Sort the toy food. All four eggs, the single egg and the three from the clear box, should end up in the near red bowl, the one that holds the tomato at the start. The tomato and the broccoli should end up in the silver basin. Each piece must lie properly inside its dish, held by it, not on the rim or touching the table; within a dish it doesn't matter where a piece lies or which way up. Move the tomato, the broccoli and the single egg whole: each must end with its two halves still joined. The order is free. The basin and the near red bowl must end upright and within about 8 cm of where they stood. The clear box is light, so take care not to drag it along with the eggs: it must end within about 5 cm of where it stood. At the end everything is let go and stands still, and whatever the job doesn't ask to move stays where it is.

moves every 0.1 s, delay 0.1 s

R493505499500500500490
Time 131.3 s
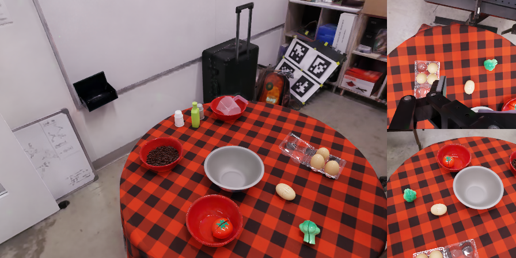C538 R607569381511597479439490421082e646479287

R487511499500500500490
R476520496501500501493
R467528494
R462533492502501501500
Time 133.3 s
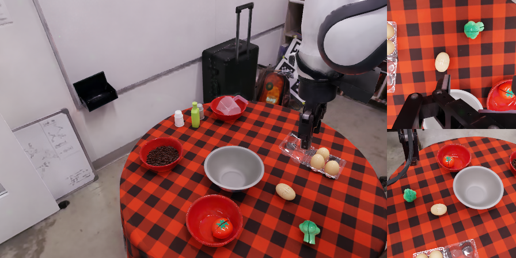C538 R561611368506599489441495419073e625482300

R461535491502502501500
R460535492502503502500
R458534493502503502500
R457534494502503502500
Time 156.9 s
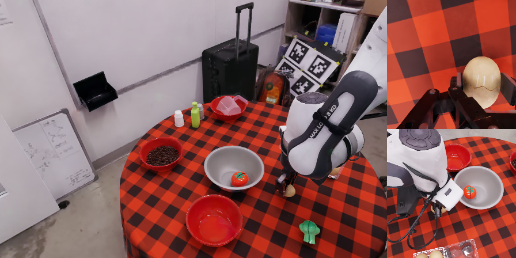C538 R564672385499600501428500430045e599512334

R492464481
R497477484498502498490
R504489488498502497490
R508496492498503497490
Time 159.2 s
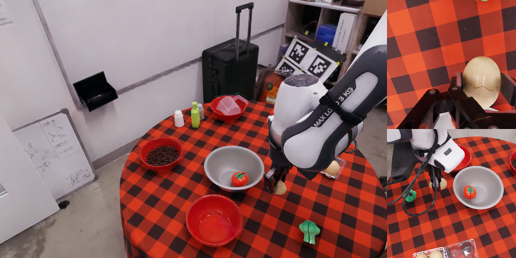C538 R548655372499600500428499430045e599501320

R457496487
R456498488
R456500488
R455502488
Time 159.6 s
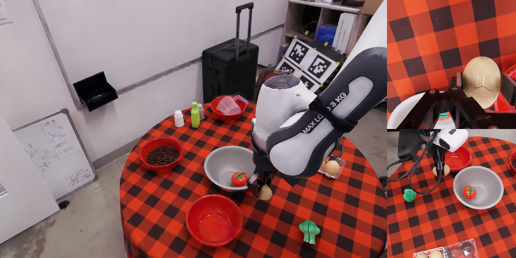C538 R537652366499600500428499430045e595501316

R454506488
R454509489
R453513489
R453517490
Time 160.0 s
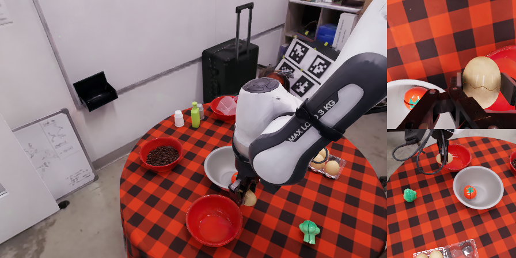C538 R525651360499600500428499430045e591503313

R455525490
R457531490
R464541492
R471545494
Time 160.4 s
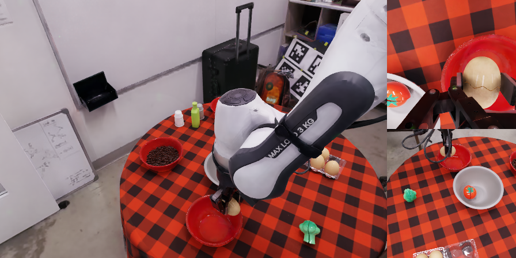C538 R514655355499600500428500430045e585508312

R478540498
R483537501
R486533503
R487530503
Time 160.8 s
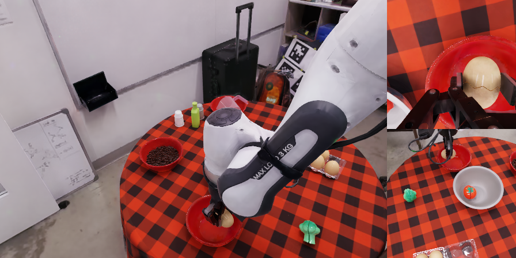C538 R512664354502600499429501430045e579515313

R488528503
R488525502
R488521502
R488519501
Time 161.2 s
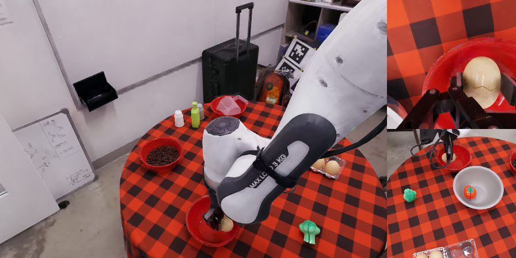C538 R512669354503600500429502430045e577518314

R488518500
R489519500
R489518499
R490517500
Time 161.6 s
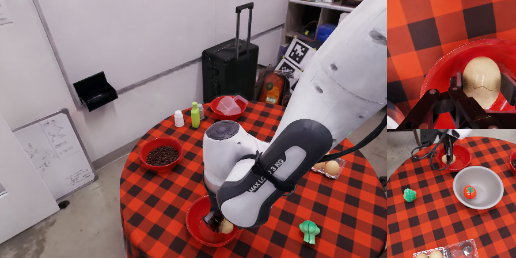C538 R512671354503600500429502430045e576520314

R489515500
R489513500
R489512500
R489511500500501503518
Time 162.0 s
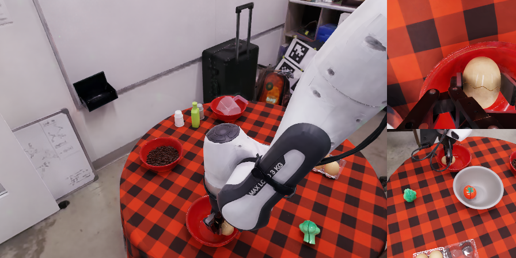C538 R512672353503600500429502430045e576521314

R489511500500501503518
R489510500500501503518
R490510500500501502512
R493508501500501502505
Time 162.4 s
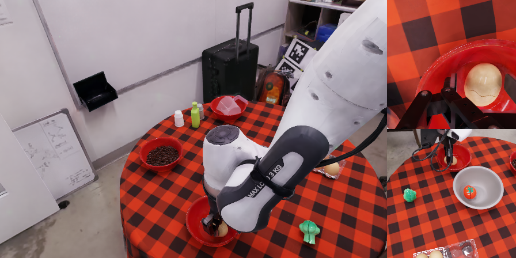C538 R511674353501600500429501430063e575522314

R496505501
R498501501
hold
R501497501
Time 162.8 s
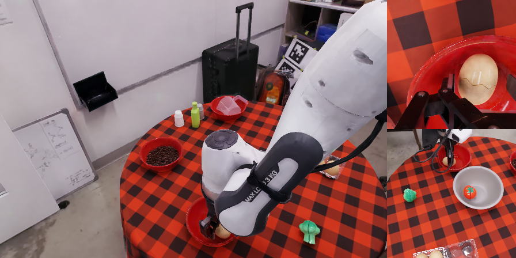C538 R509676353500600501428500431063e574524315

R501497500
R502498500
R502498499
R502498499
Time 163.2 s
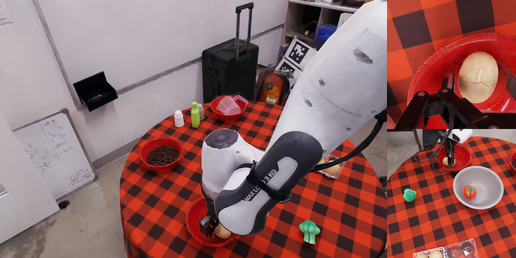C538 R509676354500600500428500431063e574524315

R502498499
R502497499
R502497499
R502498499
R502498499
R502498499
R503498499
R503499499
R503499499
R502500499
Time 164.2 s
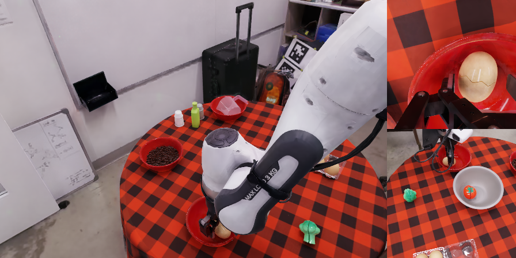C538 R509675354500600500428500431063e575523315

hold
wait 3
R501492498
R502484497
R504470497
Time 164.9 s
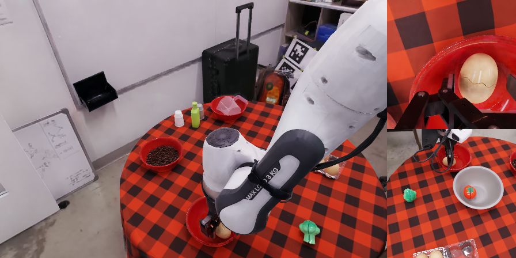C538 R510674353499600500428500431063e576521315

R505459498
R512453501
R518451504
R529457511
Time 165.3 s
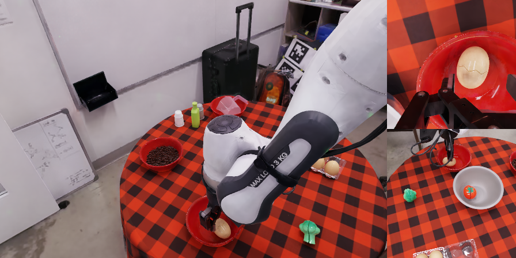C538 R510663354498600500428499431063e580514313

R537464517500501498500
R544475521
R546482522500502498500
R547490522
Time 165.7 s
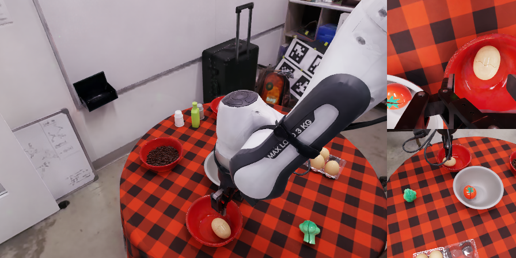C538 R520654359499600500427499431063e587506314

R546494522
R545497522500502499500
R544498522
R543499523
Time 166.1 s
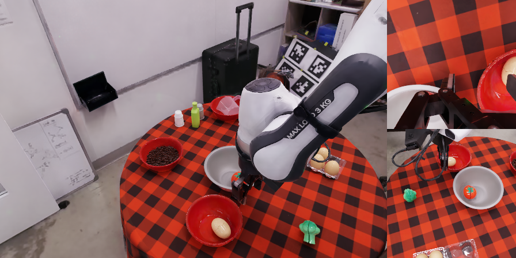C538 R534653366501600498426499433063e593502316

R542500523502502501500
R542500524502503501500
R542500524502503501500
R541500524502502501500
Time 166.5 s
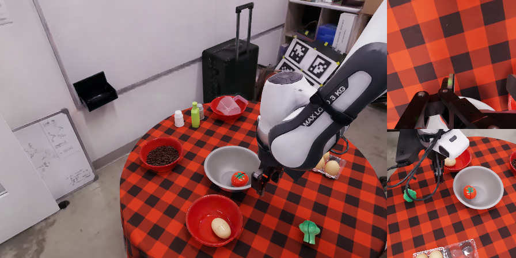C538 R548653372501600498425500434063e598500319

R541500525502502501500
R541500525502502501500
R541500525502502501500
R541500526503502501500
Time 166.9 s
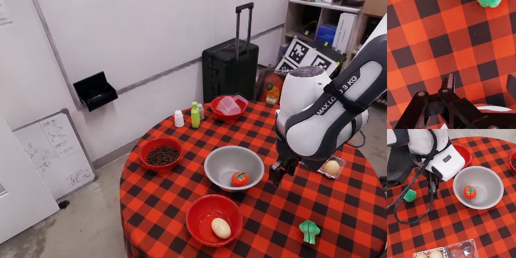C538 R560653378501600497424499435063e603499322

R541500526503503501500
R541500526503503501500
R541500526502502501500
R541500526502502501500
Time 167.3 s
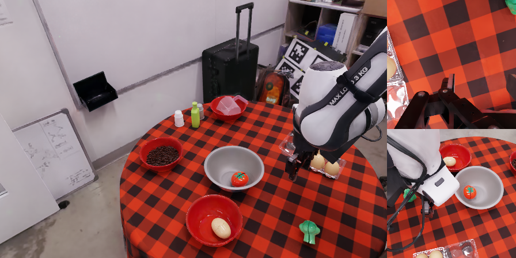C538 R573654385501600498422499437063e608498325

R541500526502502501500
R542500527503502501500
R542500527503502501500
R542501527503502501500
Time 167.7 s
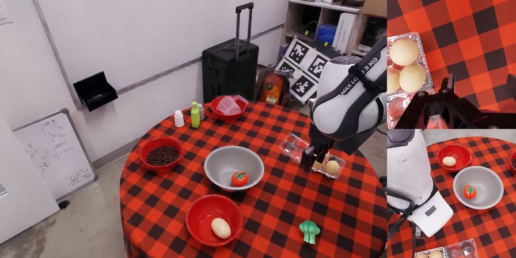C538 R586654391500600498421499439063e613498329

R541501527502502500500
R528501521
R525502520
R522503519
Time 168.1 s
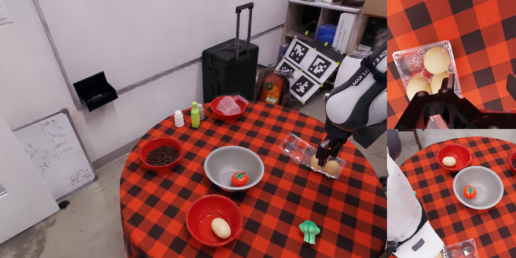C538 R597654396500600498420499440063e618498331

R522504520
R517504519
R515506519502501500500
R512508518
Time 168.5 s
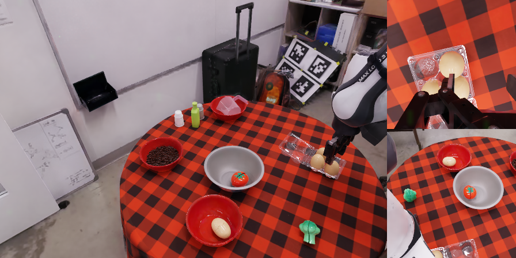C538 R603654398500600498420499440063e620498332

R510509518
R509510517
R508511517
R508511517
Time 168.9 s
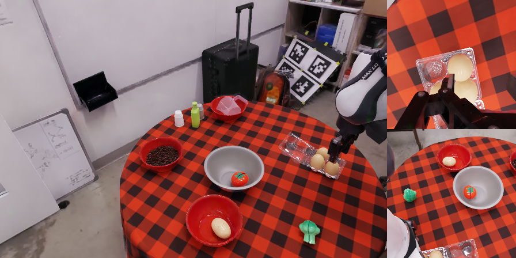C538 R607655400500600498420498440063e621499333

R507512518
R507511518
R504510517
R502509516
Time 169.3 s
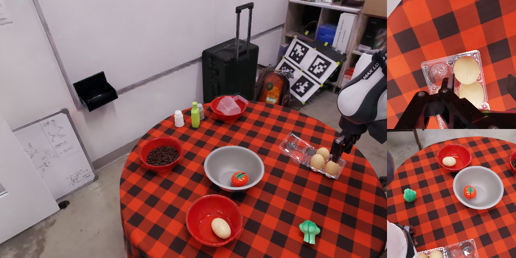C538 R609656401500600497420498440063e622499335

R499508514
R498508514
R499508511
R499506508
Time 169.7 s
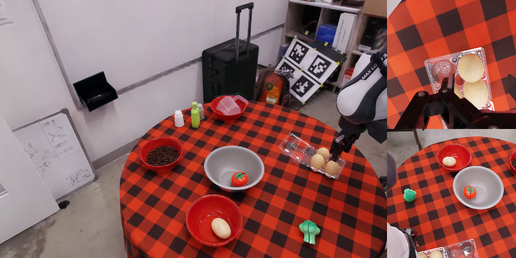C538 R609657403500600499420499440063e622501336

R500504504
R500501502
hold
R500497499
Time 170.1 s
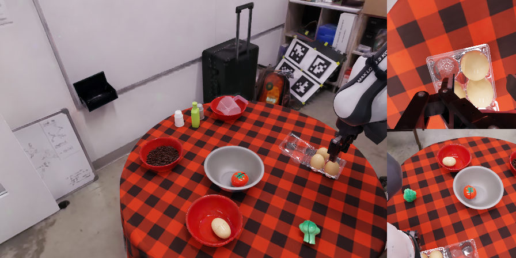C538 R609659405500600499420500441063e621502337

R500497499
R500497498
R500497498
R500497498
R500497498
R500497498
R500497498
R501498498
R501499497
R501499497
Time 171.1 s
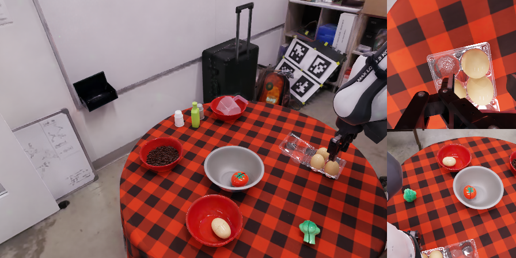C538 R609658405500600500420500441063e621502337

R501500497
R501500498
hold
hold
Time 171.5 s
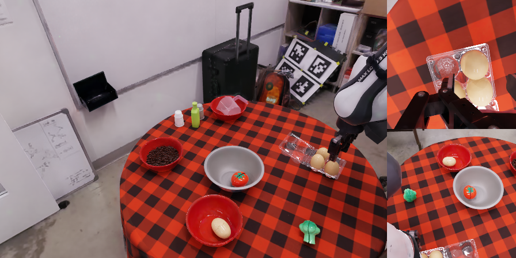C538 R609658404500600500420500441063e621502337

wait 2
R499511501
R497522501
R497534501
R497543503
R496544504
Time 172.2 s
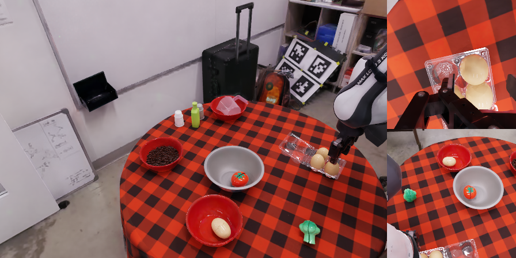C538 R609661403500600499420500441063e620503339

R495542506
R495532508
R495523509
R496515510
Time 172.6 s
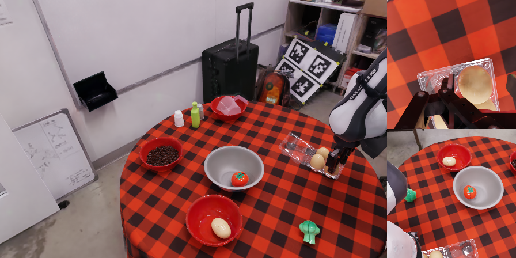C538 R610670402502600498420500440063e618509343

R496511510
R496509509
R495509508
R495509508
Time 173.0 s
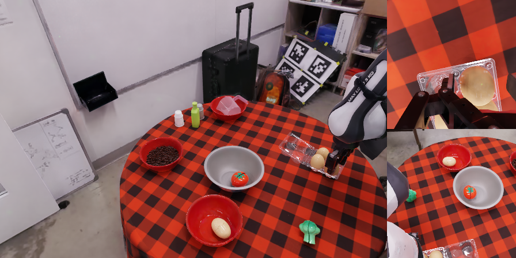C538 R609671402501600499420500440063e618511344

R496509507
R498507505501501501460
R499505503501501500460
R500502501500501500460
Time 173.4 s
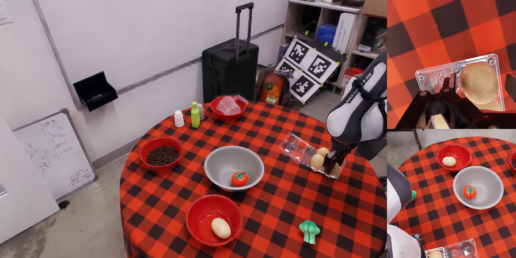C538 R609673404500600500419500441055e619512346

R499499500500500500460
R499498499500500500460
R500498499500500500460
R500498499500500500460
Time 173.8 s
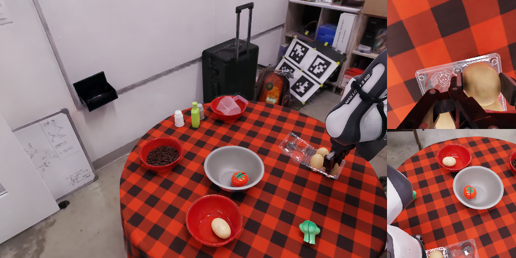C538 R608673404500600500419500441045e619513346

R500498499
R500498499
R500498499
R500498499
R502492497
R503486495
R503472495
R503459494
R498449491
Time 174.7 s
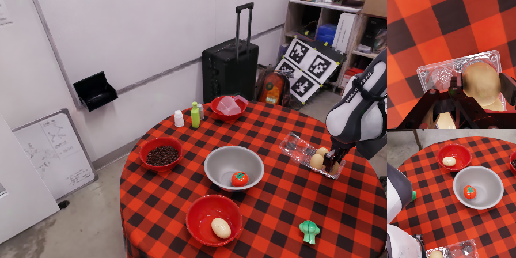C538 R608670405499600502419500441045e619510344

R493445486
R482449481
R474456478497500498490
R480470479497501498490
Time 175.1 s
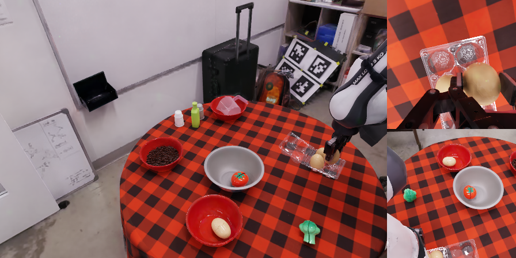C538 R603656405498600502420499440045e620502337

R491483483497501497490
R502492487498502497490
R509496490498502497490
R509497492498502497490
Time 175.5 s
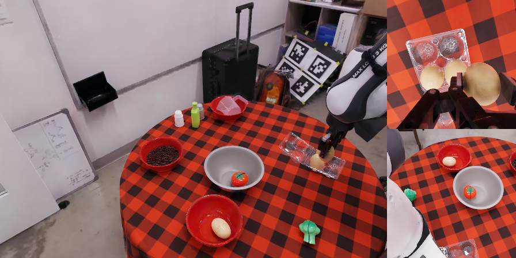C538 R598653402497600501420499440045e619499332

R507497492498502497490
R504496493498501498490
R501496495
R500497497
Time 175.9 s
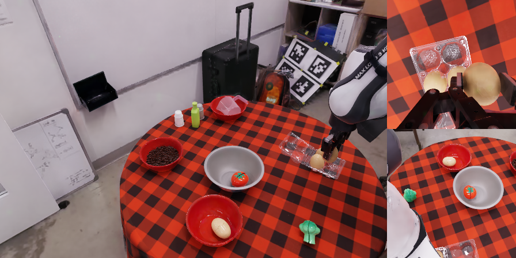C538 R600652401500600500419500441045e619498332

R500498499
hold
hold
hold
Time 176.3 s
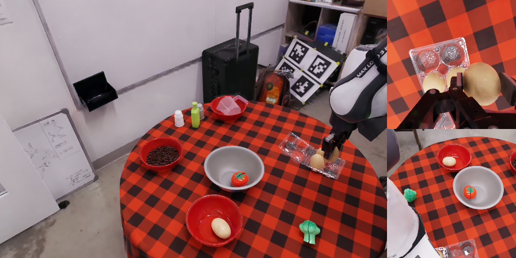C538 R600652400500600499419499441045e618497331

hold
R492500498
R484499494
R470497490
R460496486
R454496485
R453496484
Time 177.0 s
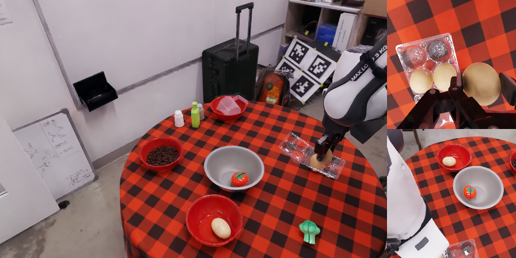C538 R592651397500600499419500441045e616497329

R453496485
R454496486
R454497488
R453497489
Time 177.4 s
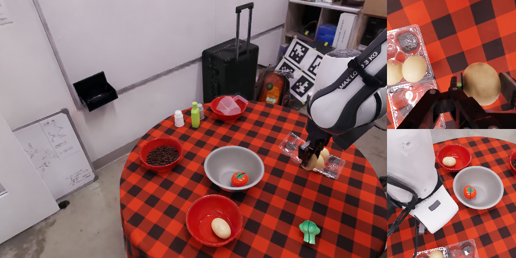C538 R577650391500600500419500441045e610497325

R452498489
R451499489
R450500489
R450501489
